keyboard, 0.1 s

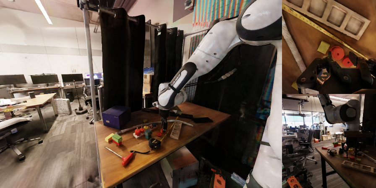R 155 426 614, 1 100 -1, -10 0 -100, 50. Camera 457, -1 24 97, 100 3 0

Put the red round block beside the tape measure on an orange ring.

-
